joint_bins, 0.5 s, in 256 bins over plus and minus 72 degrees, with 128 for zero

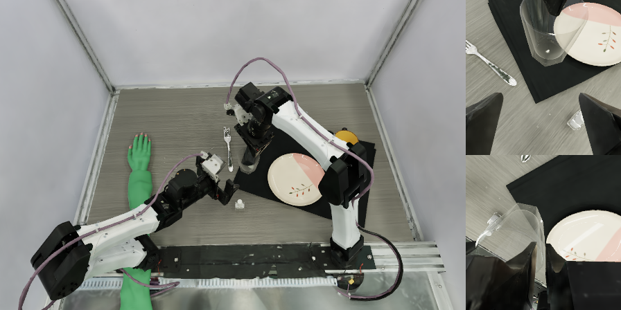R joints 38 115 115 -76 -6 -2, 304 -41 167, 12 24 -96, 67 -74 -10, 7. L joints -48 60 23 21 0 -2, 231 52 137, 65 -71 -29, -73 -68 4, 87. Camera -160 14 945, 50 2 -86, -1 -100 -3

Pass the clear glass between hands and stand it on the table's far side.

128 131 130 129 128 128 0 128 134 129 133 128 128 255
